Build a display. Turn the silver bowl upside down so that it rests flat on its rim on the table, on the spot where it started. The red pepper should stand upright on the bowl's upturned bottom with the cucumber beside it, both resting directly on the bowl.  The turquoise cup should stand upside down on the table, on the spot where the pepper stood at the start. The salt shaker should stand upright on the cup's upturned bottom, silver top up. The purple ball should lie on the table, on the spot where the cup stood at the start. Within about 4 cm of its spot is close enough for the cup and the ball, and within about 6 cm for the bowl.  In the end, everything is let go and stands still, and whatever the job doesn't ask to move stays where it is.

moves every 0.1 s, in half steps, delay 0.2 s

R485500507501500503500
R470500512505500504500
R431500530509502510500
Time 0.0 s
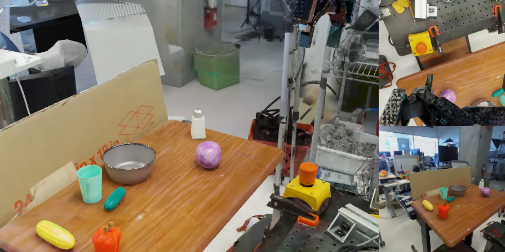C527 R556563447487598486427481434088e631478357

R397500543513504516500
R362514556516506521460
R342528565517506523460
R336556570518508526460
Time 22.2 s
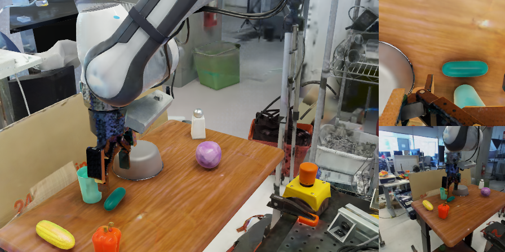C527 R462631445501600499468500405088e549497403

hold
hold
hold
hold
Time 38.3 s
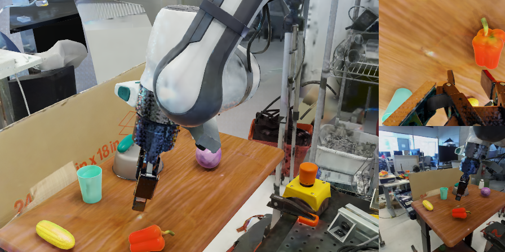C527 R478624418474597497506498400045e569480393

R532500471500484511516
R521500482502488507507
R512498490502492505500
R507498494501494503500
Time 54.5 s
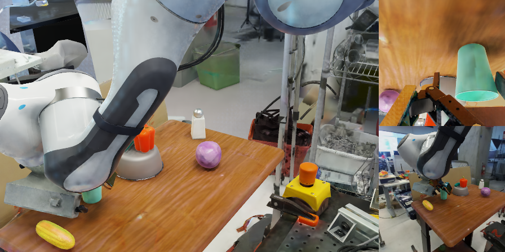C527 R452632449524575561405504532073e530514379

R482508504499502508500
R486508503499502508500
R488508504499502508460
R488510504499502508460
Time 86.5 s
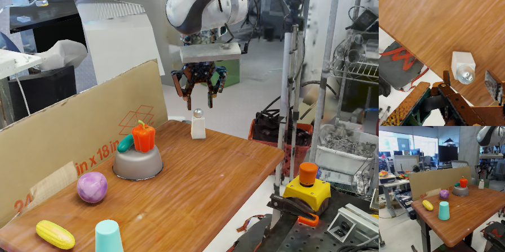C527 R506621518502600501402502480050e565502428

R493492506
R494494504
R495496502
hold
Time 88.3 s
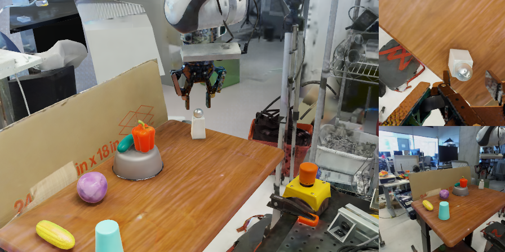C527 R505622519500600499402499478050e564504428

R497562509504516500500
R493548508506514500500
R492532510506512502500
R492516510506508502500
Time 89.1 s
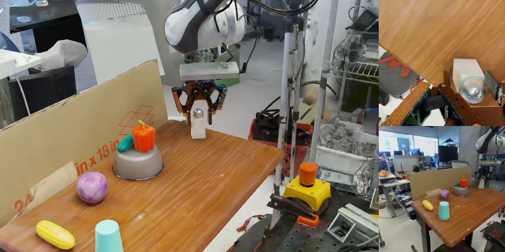C527 R506633518501600498401500484050e561509431

R496502505504506501460
R497502503504506501460
R497502503504504501464
R498494499502502501471
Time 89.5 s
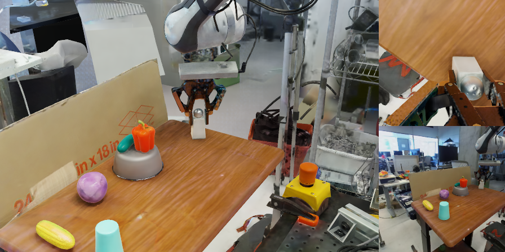C527 R505632519500600499401500485033e561509431

R501486496500500500471
R502466477500496500471
R503446458
R504418420500490500490
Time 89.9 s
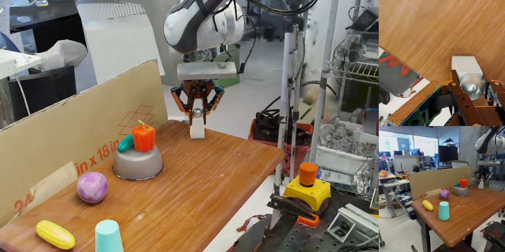C527 R504632519499600500401499487030e561508430

R506398385499486497490
R513384349499480497490
R519380326499478497490
R522388314500476496490
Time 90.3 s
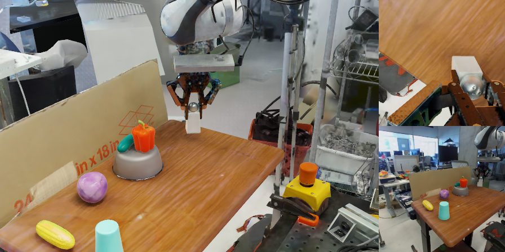C527 R501624512498600500401498483030e563502425

R520398307500474496490
R507422307501474496490
R496440307502474494490
R481462310502474494490
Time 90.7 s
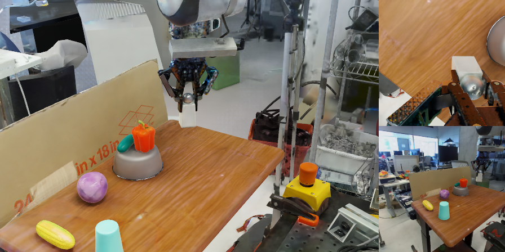C527 R498609489498600499404497473030e568488411

R468478316504474495490
R459488321505476498490
R455494328505476498490
R453498333505476498490
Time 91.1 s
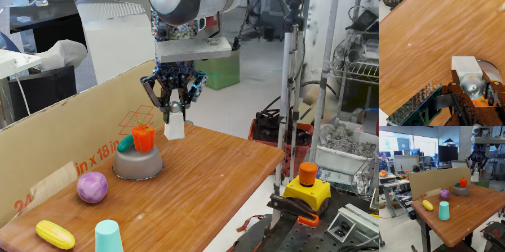C527 R490604462499600498407498463030e573480399

R451500339507474498490
R447506344507474498490
R443512347507476498490
R444518358507476498490
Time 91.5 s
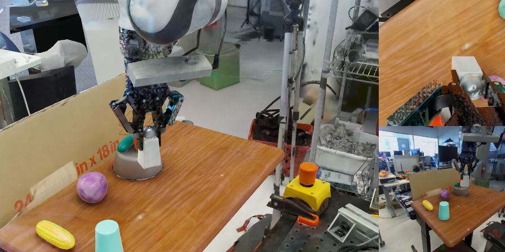C527 R479605436499600497412498453030e572479393

R442526368507478498490
R451532397505480498490
R456532422505484498490
R470526461504488500490
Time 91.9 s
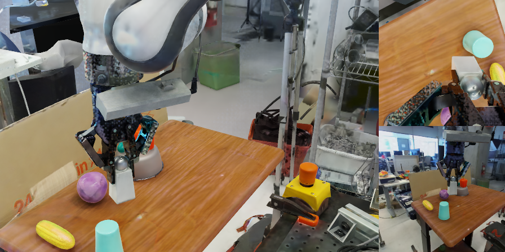C527 R471607414499600498417498445030e569479389

R480520486504492500490
R490510503504494500490
R495502507504496500490
R497496508506496500490
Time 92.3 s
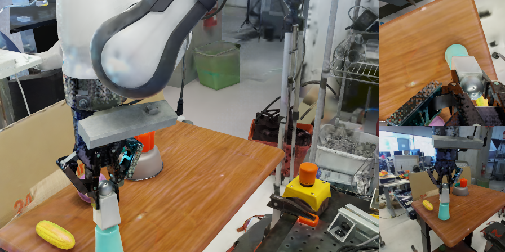C527 R465612403499600498420498440030e564482388

R499494508506496500490
R500494506506496500490
R500494506504496500490
R500494504
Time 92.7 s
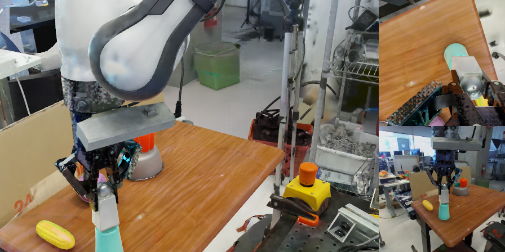C527 R465613404499600498420498440030e563482388

R501496503
R504496501
R504498501
R504498501
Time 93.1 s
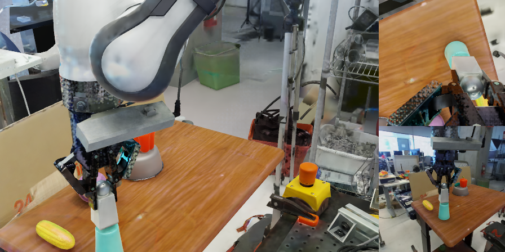C527 R464613404499600500421499439030e563482389

R504498501
R504498500
R504498500
R504498500
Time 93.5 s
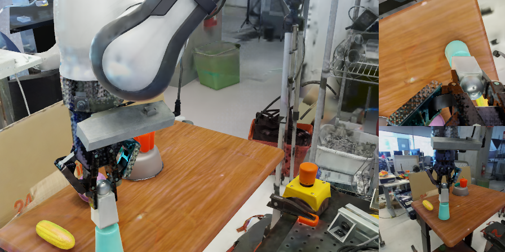C527 R464612404499600500421499439030e563482389

R504498500
R504498500
R504498500
R504498500
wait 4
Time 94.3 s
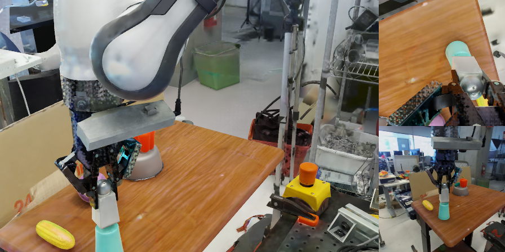C527 R465612404500600500421499439030e563482389

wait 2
R501506498
R499510497
R499514497
R496520499
R494522498
R492522499
R490520498
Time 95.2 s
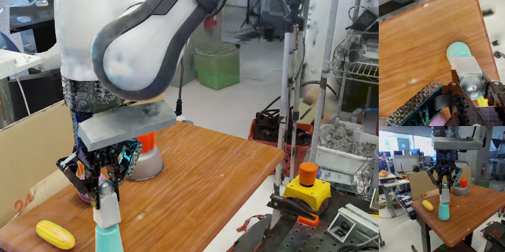C527 R465613404500600500421500439030e563482389

R489518500
R487516500
R487514500
R487514500501500503522
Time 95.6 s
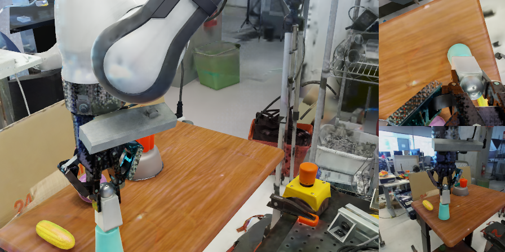C527 R466614404501600499421500439030e563482389

R487512500501500503522
R489500500501500503522
R491488501502500501513
R496462500
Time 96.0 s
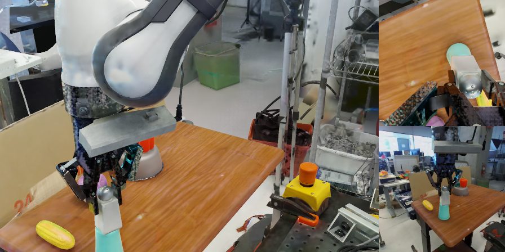C527 R465615404500600500421500439042e562483389

R498442499
R510416495
R526396493
R545390487
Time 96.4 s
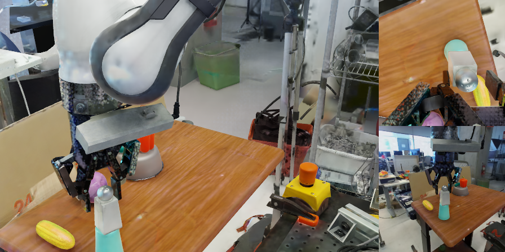C527 R464612405499600500421499439051e563482389

R562390482
R574406478
R582424475494500498500
R575446476494498498500
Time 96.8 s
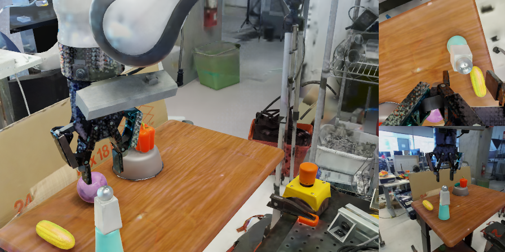C527 R465600405499600503421501439051e570478386

R565460479492498497500
R549474484492496497500
R535484485492496499500
R528490489492496499500
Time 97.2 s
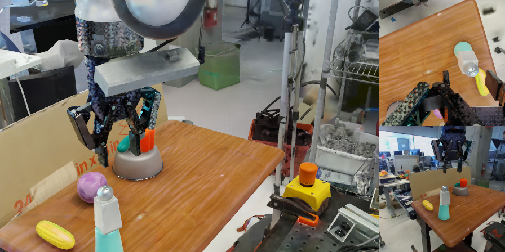C527 R473591403499600503420501440051e580474381

R523492489492498499500
R518490492494498500500
R516490491494496500500
R515488493494496500500
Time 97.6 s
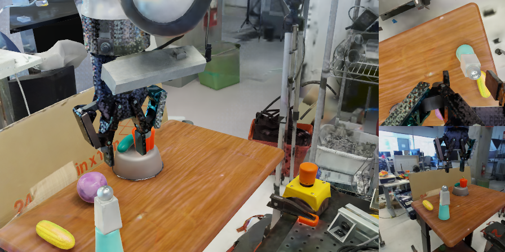C527 R475591403499600503420501440051e582474380

R513492494
R508494496
R503498497
hold
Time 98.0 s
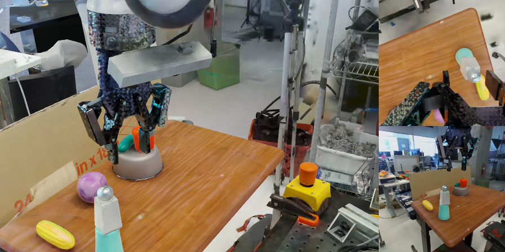C527 R477590402499600500421499439051e584473380

hold
R497504501
R497502501
R497502501
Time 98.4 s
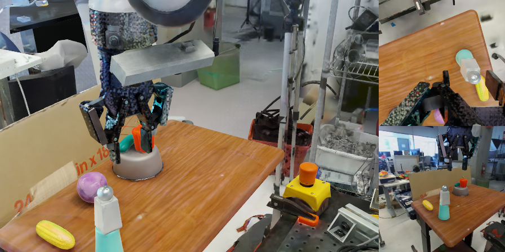C527 R478589401499600500421499438051e584473379

R497502501
R497502501
R497502501
R497502501
R497502501
hold
hold
hold
hold
R496500500
R496500500
R496498500
R496498500
R496498500
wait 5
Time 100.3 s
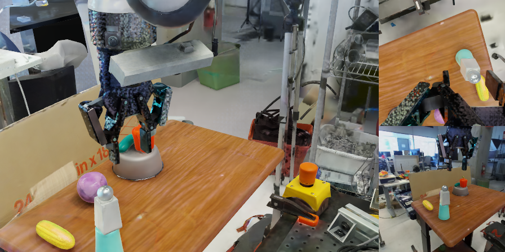C527 R477589402499600499421499439051e584473380

hold
hold
hold
hold
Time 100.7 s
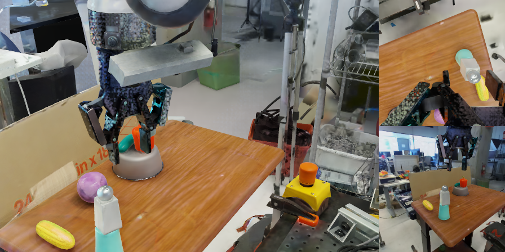C527 R477589402499600499421499439051e584473380

done
